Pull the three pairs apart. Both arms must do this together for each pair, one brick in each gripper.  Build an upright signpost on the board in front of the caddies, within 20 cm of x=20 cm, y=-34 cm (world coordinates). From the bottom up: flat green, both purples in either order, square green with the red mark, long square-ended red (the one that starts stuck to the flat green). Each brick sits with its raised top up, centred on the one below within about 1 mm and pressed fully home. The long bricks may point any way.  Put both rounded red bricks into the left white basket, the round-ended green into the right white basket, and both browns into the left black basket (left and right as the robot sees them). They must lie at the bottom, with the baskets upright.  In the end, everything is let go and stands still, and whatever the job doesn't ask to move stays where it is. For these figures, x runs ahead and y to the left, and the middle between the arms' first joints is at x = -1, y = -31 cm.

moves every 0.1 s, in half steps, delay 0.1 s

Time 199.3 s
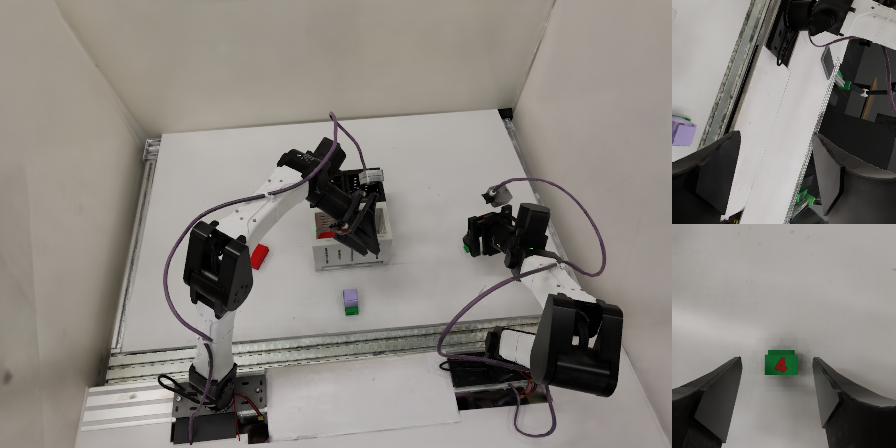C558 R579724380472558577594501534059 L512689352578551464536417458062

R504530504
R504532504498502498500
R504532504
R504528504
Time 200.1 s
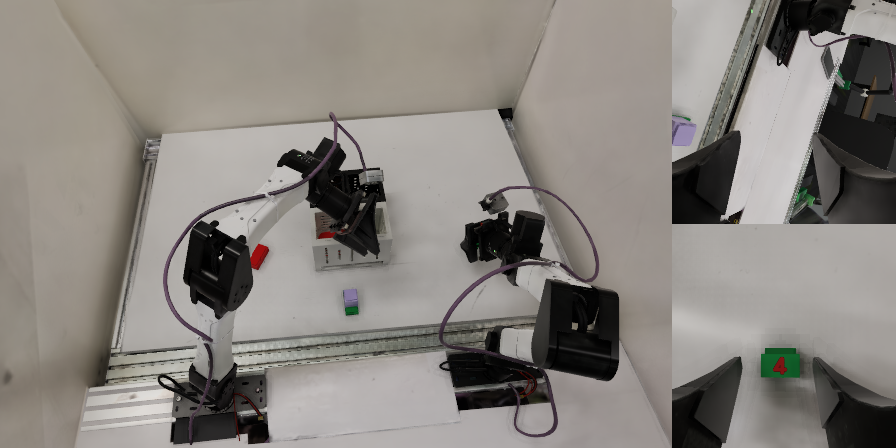C558 R579730380472558577594501534059 L512689352578552464536417458062

R504524504
R506520502
R504514504
R504510502
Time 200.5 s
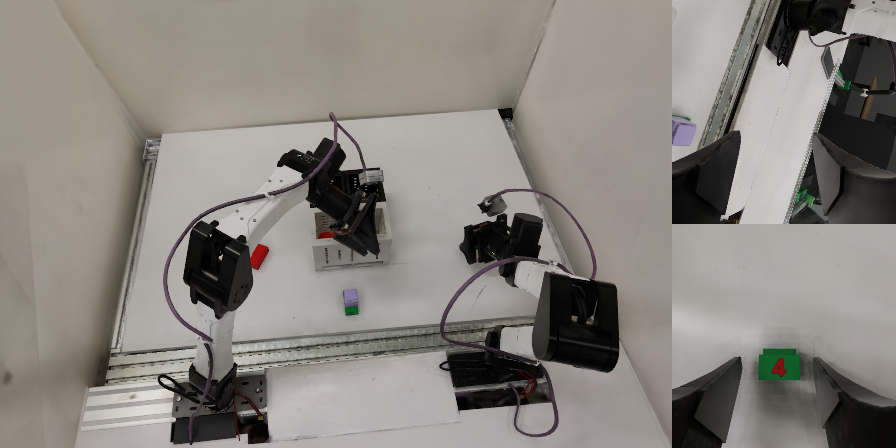C558 R579733380472558577594501534059 L512689352578552464536417458062

R504510502
R504510500
R504512500
R504512498
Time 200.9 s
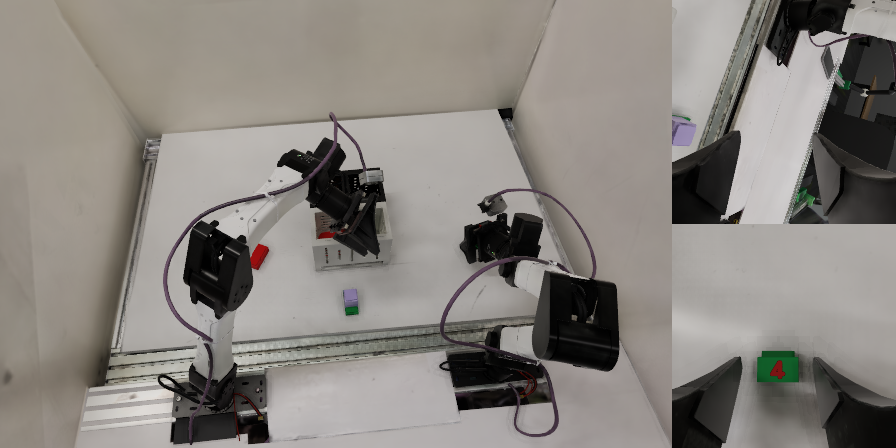C558 R580733381472557577594500534059 L512689352578552464536417458062

R506508500
R504502500
hold
hold
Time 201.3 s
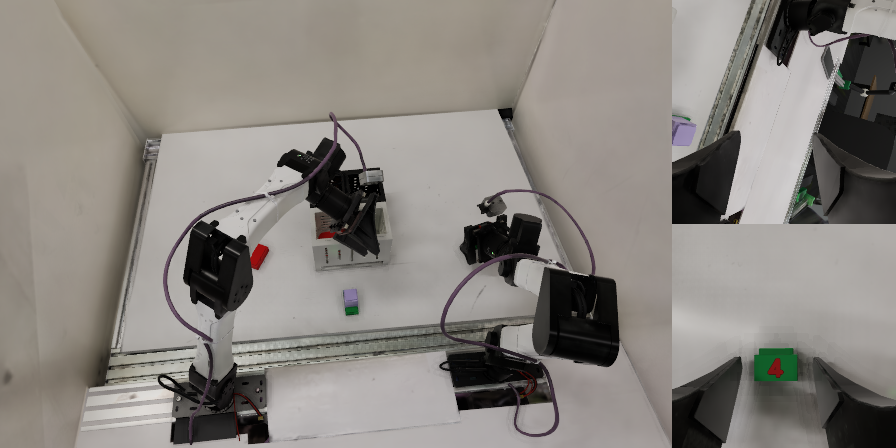C558 R580734380473559576594501533059 L512689352578552464536417458062

hold
hold
hold
R500498502500500500461
R500498502500500500461
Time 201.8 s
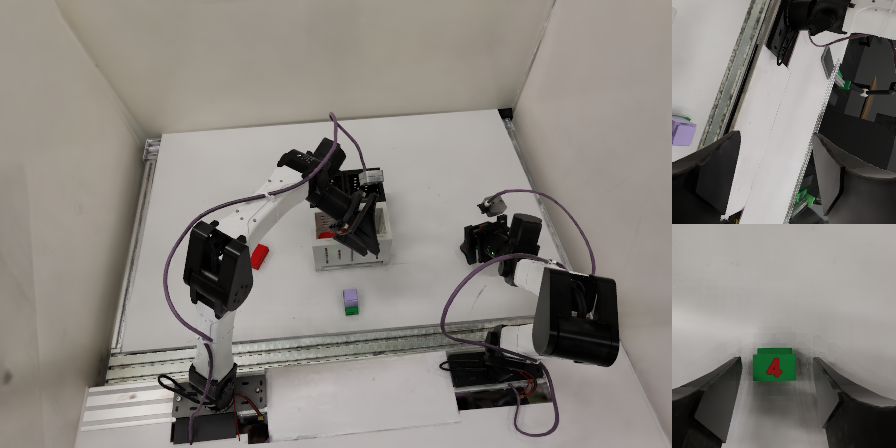C558 R580734380474559576595500532054 L512689352578552464536417458062

R500498502500500500471
R500498502500500500490
R500498502500500500490
R500498502500500500490
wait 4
R498474500
R494452498
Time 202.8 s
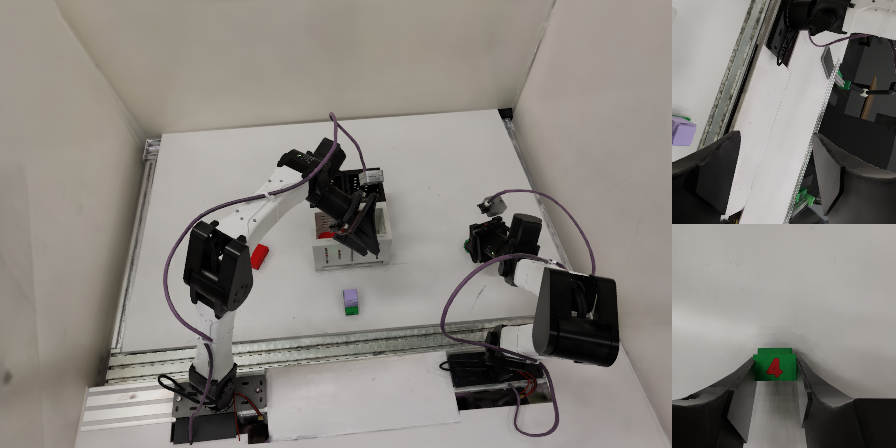C558 R580734380474559576595500532031 L512689352578552464536417458062

R461430482510488505490
R428416464520476507490
R409432449520468509490
R403456439515466511490
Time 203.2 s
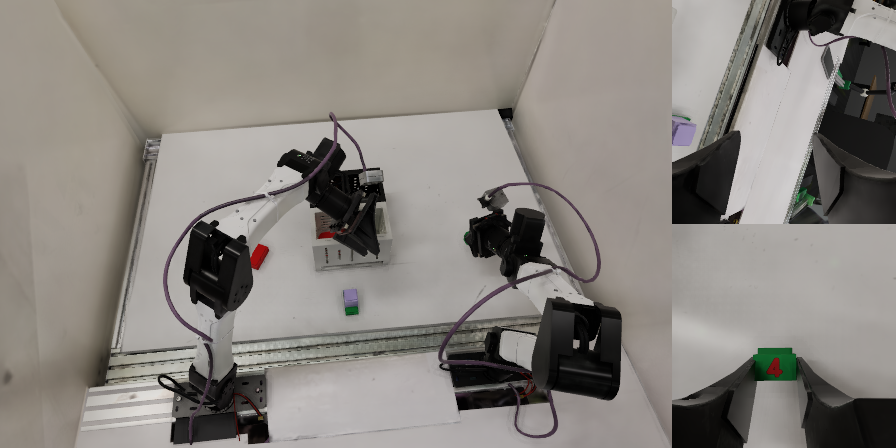C558 R576722380470551580593496537031 L512689352578552464536417458062

R407482435507468512490
R435506448497478510490
R437500450499478510490
R434492454503478510490
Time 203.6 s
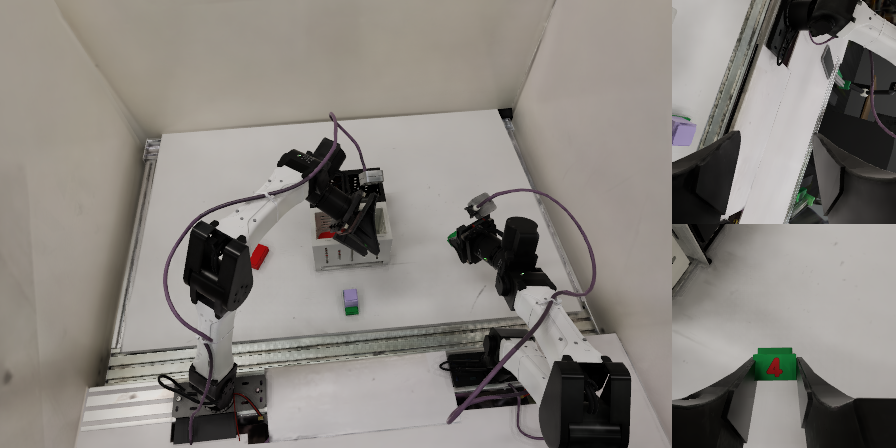C558 R564714374457542580587494550031 L512689352578552464536417458062

R423484446507474510490
R440490457506480508490
R446488461506484506490
R448494461504484504490
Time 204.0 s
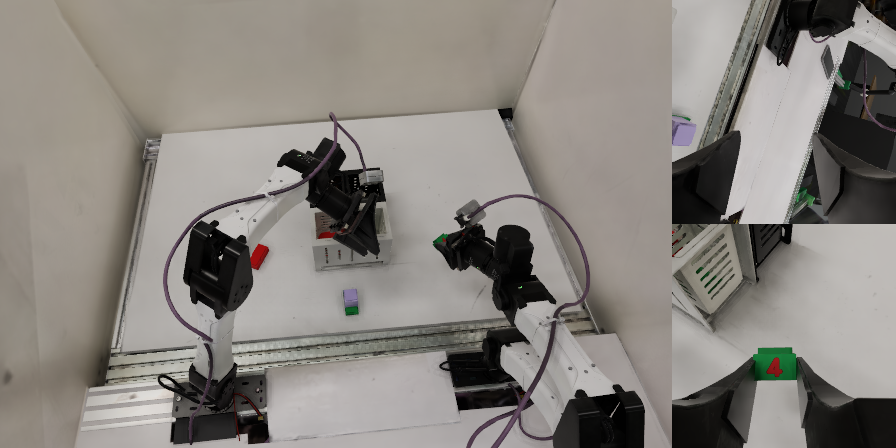C558 R553708368445534577580493560031 L512689352578552464536416458062

R432490454508480504490
R452494463506486504490
R456490469508488504490
R456490471508488504490
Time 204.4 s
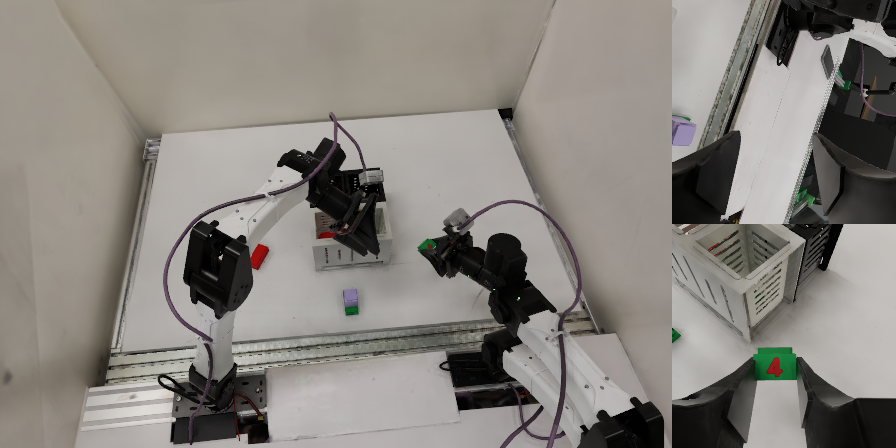C558 R543703362435527571572491569031 L512689352578552464536416458062

R442482465512484505490
R453488473510488505490
R455476477514490507490
R455472481516490507490
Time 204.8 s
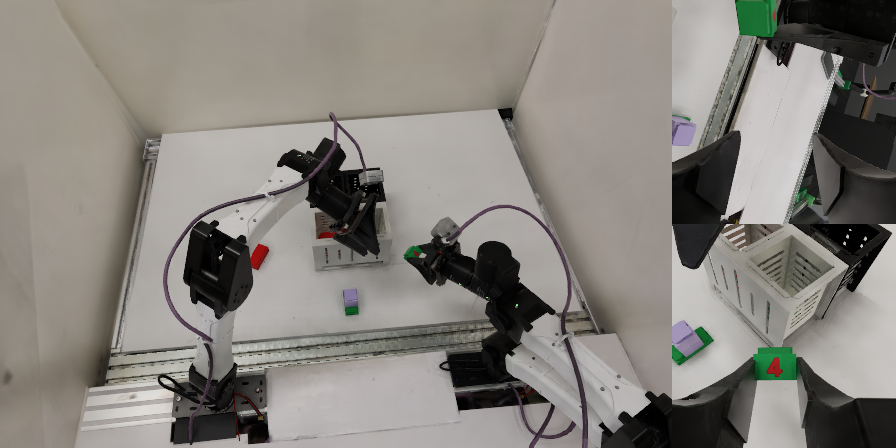C558 R534701356427524564564489576031 L512689352578552464536416458062

R443468475518486507490
R451470479518488507490
R461468488518494507490
R470472496516496507490
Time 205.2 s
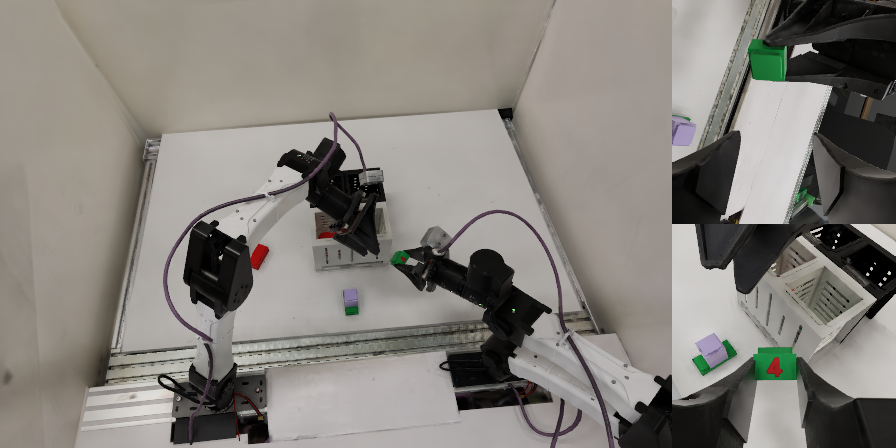C558 R526697351421517558556485581031 L512689352578551464536416458062

R468474494516496507490
R472472496514496507490
R476472497514496505490
R482474499514498505490
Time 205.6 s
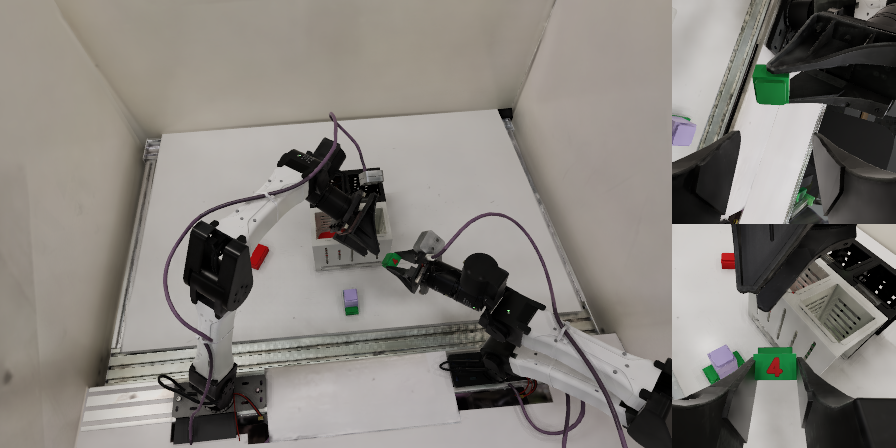C558 R521695348418514555553483583031 L512689352578551464536416458062

R484472501514498505490
R482470501514498507490
R482470501514498505490
R482470499514496505490
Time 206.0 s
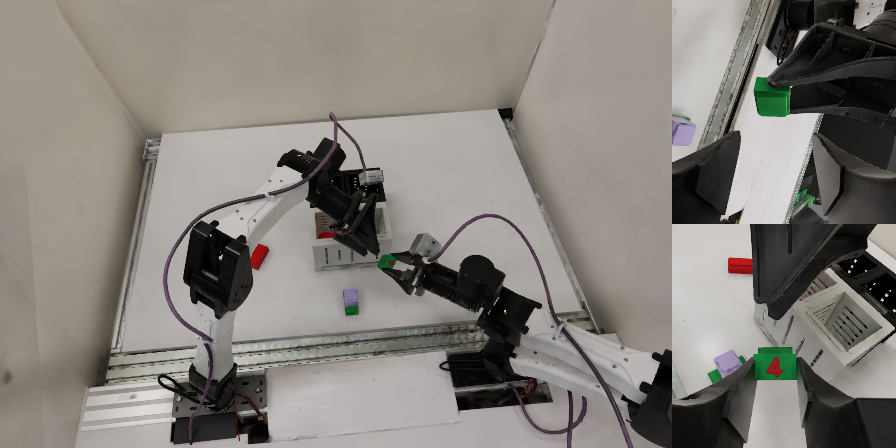C558 R518694347417513554551482584031 L512689352578551464536416458062

R488470501514498505490
R494470506514500507490
R496468506512502507490
R496472506512502507490
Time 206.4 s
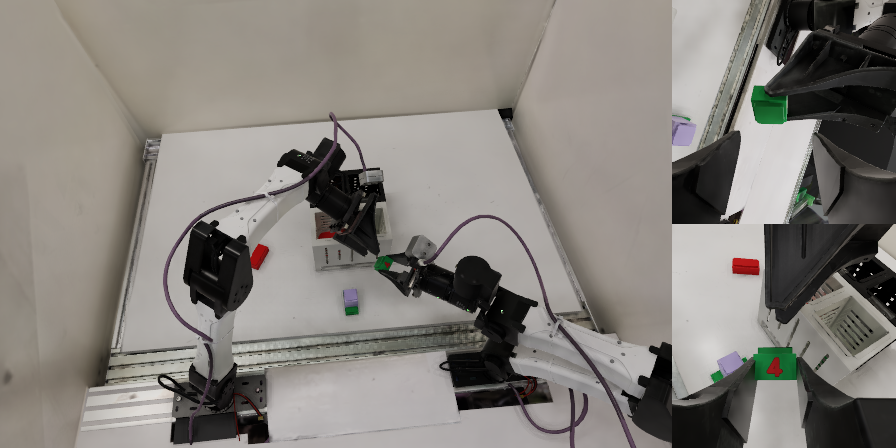C558 R517694347416513552550481585031 L512689352578551464536416458062

R498474506510500505490
R498476506510500505490
R498478506508500502490
R498484504506500502490
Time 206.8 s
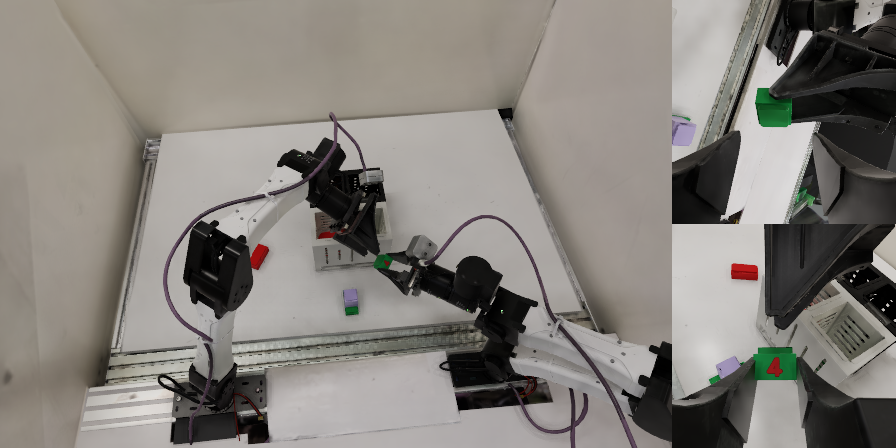C558 R516693347416511553550480584031 L512689352578551464536416458062

R500490504
hold
R502504500
R500506500
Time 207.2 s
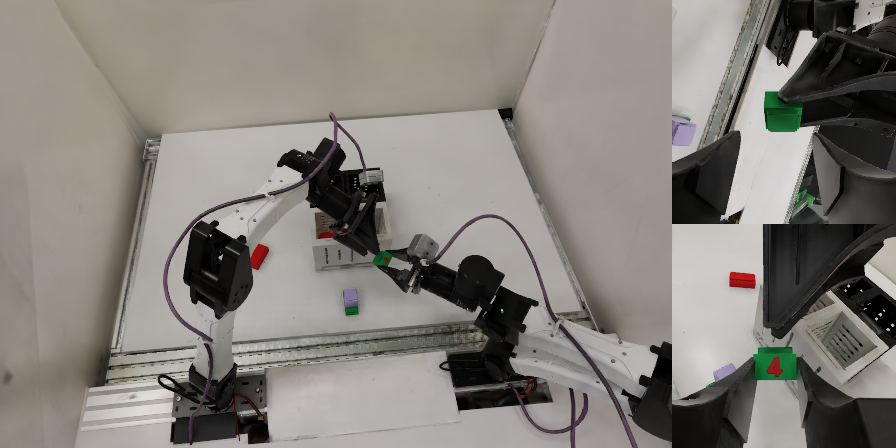C558 R516690347415508553550478584031 L512689352578551464536416458062

R500504500
R500504500
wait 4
L504500494502498500500
L511502491504498500500
L515504487506498500500
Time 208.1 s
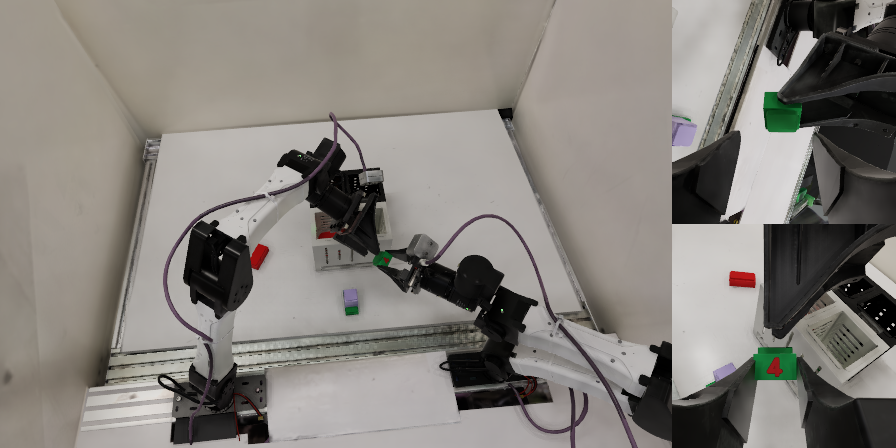C558 R516691347415508553550478584031 L512690352578551464536416459062

L519498485510500499500
L521496487510500499500
L521500491510500499500
L516502497508498500500
